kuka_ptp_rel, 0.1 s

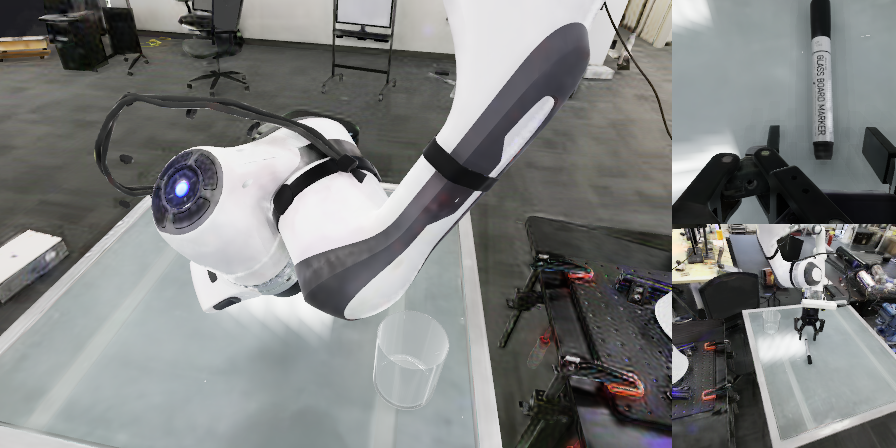R joints 29 42 -15 -106 -24 125 -44, 561 41 21, -15 -55 -82, -97 24 1, 63. Camera 452 464 467, 15 -79 -60, -98 -20 3

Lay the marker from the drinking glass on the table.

PTP_REL {A1 0.03, A2 -1.55, A3 0.44, A4 0.37, A5 0.07, A6 -1.96, A7 -0.41}
GRIP(88.0)
